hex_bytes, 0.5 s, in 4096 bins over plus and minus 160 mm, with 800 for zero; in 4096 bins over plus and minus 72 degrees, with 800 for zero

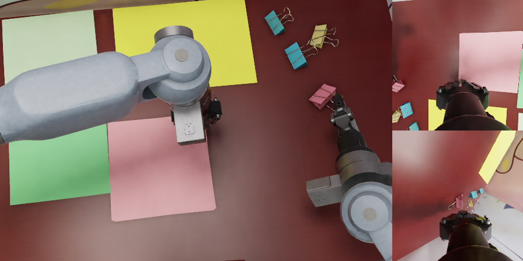R 287 884 327, 5 53 85, -49 -73 48, 2. L 14 903 269, 14 99 1, -98 14 -11, 9. Camera 929, 0 96 28, 100 0 0

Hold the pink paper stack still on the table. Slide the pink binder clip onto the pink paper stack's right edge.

CD390055F683A6563FFFF8017EA761804803800FFF
